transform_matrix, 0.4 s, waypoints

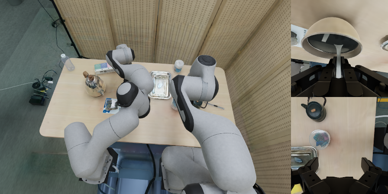R 329 -249 302, 0 -1 -100, -100 0 0, 85. L 463 91 85, -71 -30 -64, 42 -91 -5, 9. Camera -96 -40 1092, 46 3 -89, 10 -99 2
right matrix: -0.003 -1.000 -0.005 0.329 -1.000 0.003 -0.011 -0.249 0.011 0.005 -1.000 0.302; gripper: 0.085
left matrix: 0.567 0.421 -0.708 0.463 0.303 -0.906 -0.296 0.091 -0.766 -0.047 -0.641 0.085; gripper: 0.009

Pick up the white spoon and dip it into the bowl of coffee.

left matrix: 0.727 0.447 -0.522 0.437 0.383 -0.894 -0.232 0.091 -0.570 -0.031 -0.821 0.069; gripper: 0.000
